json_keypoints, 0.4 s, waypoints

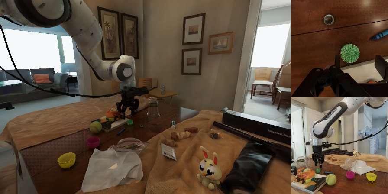R 658 202 60, -1 0 -100, -100 4 1, 62. Camera 213 -468 385, 63 73 -25, 76 -65 0
{"arm": {"points": [658.6, 201.7, 179.5, 699.1, 200.4, 59.3, 616.8, 203.6, 59.7]}}

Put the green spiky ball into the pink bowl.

{"arm": {"points": [663.7, 203.4, 145.2, 705.4, 202.1, 25.4, 623.1, 205.8, 25.1]}}
